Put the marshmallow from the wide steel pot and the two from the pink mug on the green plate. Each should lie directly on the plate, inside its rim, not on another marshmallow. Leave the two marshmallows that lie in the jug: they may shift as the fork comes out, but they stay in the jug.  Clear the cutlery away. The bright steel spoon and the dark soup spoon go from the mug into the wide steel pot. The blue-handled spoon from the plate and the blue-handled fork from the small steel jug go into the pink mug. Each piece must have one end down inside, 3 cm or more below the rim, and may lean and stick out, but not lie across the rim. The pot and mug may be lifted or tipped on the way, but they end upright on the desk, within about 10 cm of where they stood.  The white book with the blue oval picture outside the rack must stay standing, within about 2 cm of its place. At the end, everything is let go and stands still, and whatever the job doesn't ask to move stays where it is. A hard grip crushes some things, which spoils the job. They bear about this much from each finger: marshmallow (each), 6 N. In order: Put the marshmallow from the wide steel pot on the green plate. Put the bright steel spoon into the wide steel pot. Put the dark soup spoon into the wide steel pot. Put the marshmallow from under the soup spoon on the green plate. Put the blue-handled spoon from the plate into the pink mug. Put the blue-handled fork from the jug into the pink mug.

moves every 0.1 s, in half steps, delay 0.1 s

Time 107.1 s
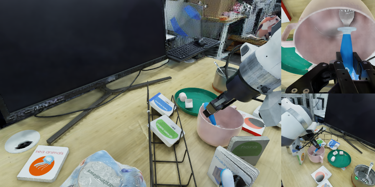C533 R553588363472588538420501440023e630448305

hold
hold
hold
hold
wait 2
R500498500502498500514
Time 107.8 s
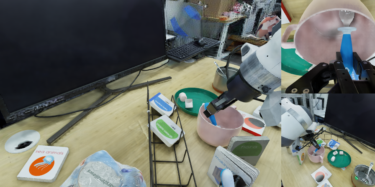C533 R554588363472588537420500441023e630448305

R500498500502498500510
R500498500502500500510
hold
hold
hold
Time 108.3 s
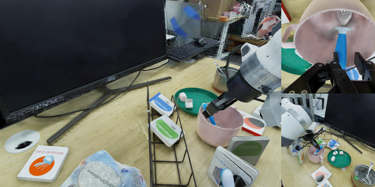C533 R554588362472588538420500440033e630448305

hold
hold
hold
hold
hold
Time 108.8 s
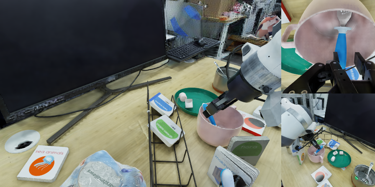C533 R554588362472588538420500440033e630448305

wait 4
R500466498
R500460498
R499438492
R505436488
R503442460500500500500
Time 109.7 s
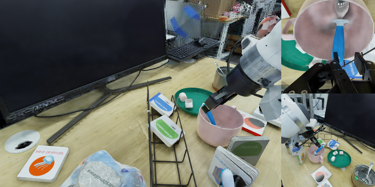C533 R552581363473588539418500442033e632446299

R499452434500502502500
R498466428
R496478419500504500500
R497486417500506498500
R493492413500508498500
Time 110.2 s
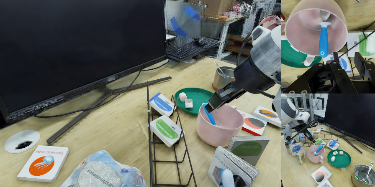C533 R549575350472588538417498444033e636443287

R489494409500512500500
R489494407500514500500
R489494409500514500500
R489492409500514500500
R487492411500514500500
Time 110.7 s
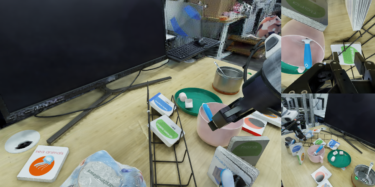C533 R546575332474588539414497449033e639443277

R489492417500514502500
R493494439500510500500
R496496450500510500500
R495498457500508500500
R495500459498508500500
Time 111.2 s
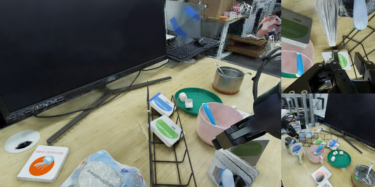C533 R543574320475588541412497453033e642443272

R495500463498506500500
R496500470498506500500
R496500476
R498500478
R496500480498506498500
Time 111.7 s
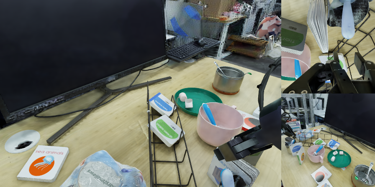C533 R542574313475588541411496455033e643443270

R496498480
R496498480
R493498485
R495498492
R494498496
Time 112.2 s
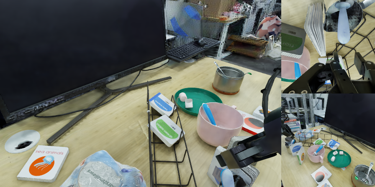C533 R542574311476588541410496456033e643443269

R494498498
R494498498
R494498498
R494498498
R496498500
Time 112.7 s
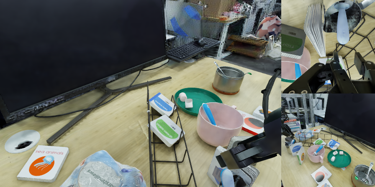C533 R542574310477588541409496458033e643443269

hold
hold
hold
hold
hold
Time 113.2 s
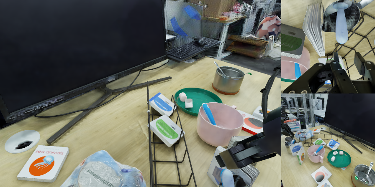C533 R542574310477588541409496458033e643443268

hold
R502522502502502496506
R506536504503504492506
R504540504502506494500
R500544498500506496500
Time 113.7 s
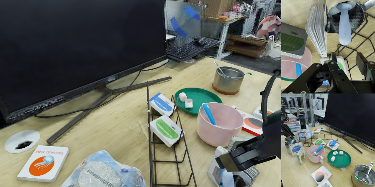C533 R543576310480588543409500458039e641443269

R496542496
R494540494
R494536494
R492528493
R494524494
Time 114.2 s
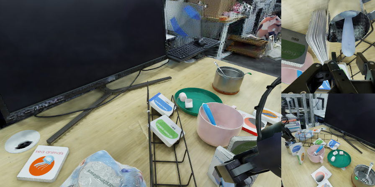C533 R544582310482588544409502458039e636443273

R494524494
R496526494
R496526494
R496522494
R494516494
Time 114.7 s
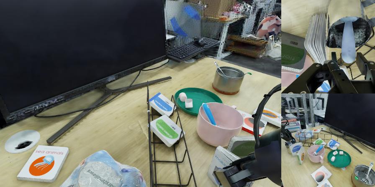C533 R544584309482588544409502459039e634444276

R494512496
R494508496
R496508498
R496508498
R498508498
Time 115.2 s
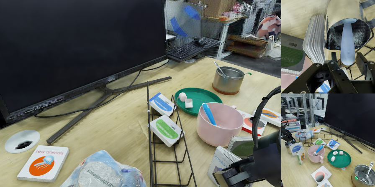C533 R544585309482588544409501459039e633444277

R498506498
R498504498
hold
hold
hold
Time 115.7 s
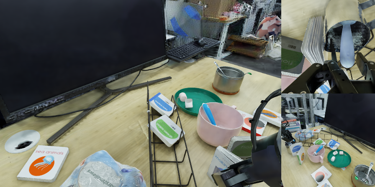C533 R543586309482588543408501460039e632444278

hold
hold
R500498498500500500461
R500498498500500500461
R500498498500500500464
R500498500500500500474
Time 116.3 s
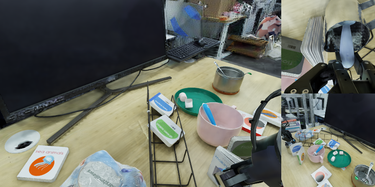C533 R543586309482588543408501460025e632444278

R500498500500500500476
R500498500500500500476
R500498500500500500476
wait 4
R498480504
R497460510
R493432515
R492410519
